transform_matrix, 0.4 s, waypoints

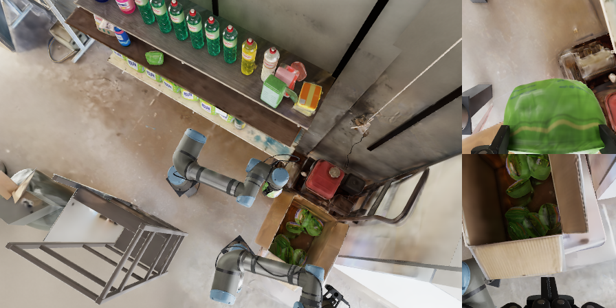R 168 -639 522, 14 20 -97, 19 -97 -17, 1. L 365 -142 442, 2 1 -100, 100 0 2, 81. Camera 22 -206 2099, 17 20 -96, 78 -63 0
right matrix: 0.971 0.194 0.140 0.168 0.165 -0.967 0.197 -0.639 0.173 -0.168 -0.970 0.522; gripper: 0.001
left matrix: -0.002 1.000 0.023 0.365 1.000 0.002 0.009 -0.142 0.009 0.023 -1.000 0.442; gripper: 0.081

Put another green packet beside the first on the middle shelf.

right gripper: 0.000
left matrix: 0.195 0.980 0.045 0.372 0.971 -0.199 0.129 0.035 0.135 0.019 -0.991 0.479; gripper: 0.060
